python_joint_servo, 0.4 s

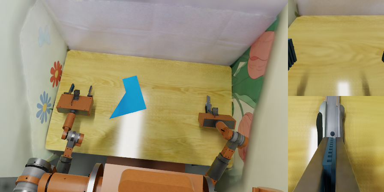R joints 98 -100 -75 -117 -2 92 -19, 409 -303 33, 52 2 -86, 3 -100 -1, 0. L joints -64 -89 102 -128 21 37 -17, 458 392 80, 92 0 -39, 0 -100 0, 88. Camera 72 36 1247, 31 2 -95, 11 -99 2
right.servo_j([1.706, -1.754, -1.306, -2.037, -0.036, 1.600, -0.339])
right.gripper.move(0.000)
left.servo_j([-1.118, -1.562, 1.785, -2.242, 0.366, 0.649, -0.295])
left.gripper.move(0.088)

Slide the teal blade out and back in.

right.servo_j([1.728, -1.756, -1.304, -2.019, -0.049, 1.622, -0.336])
left.servo_j([-1.112, -1.560, 1.781, -2.244, 0.365, 0.644, -0.296])
